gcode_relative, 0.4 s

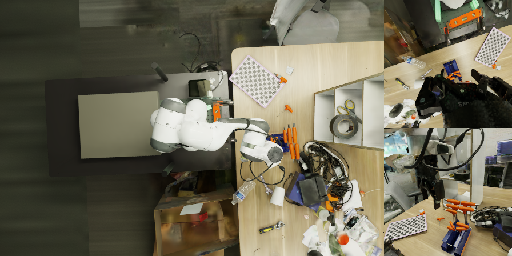R 331 -110 357, -4 4 -100, 29 96 2, 80. Camera 44 -2 1996, -4 -1 -100, 100 -1 -4

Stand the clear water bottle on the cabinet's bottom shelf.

G91 G1 X-6.8 Y-41.4 Z-26.4 A0.6 B-0.8 C-6.3 S79.8
